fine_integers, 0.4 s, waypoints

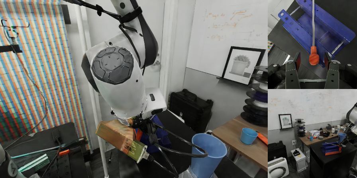R 412 24 108, 38 39 -84, 49 -85 -17, 50. Camera 214 -310 446, 42 81 -41, 88 -47 -2
41175,2351,10795,-26787,-6426,-6850,4954

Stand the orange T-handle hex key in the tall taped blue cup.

41283,2198,10817,-26816,-6450,-6914,4916
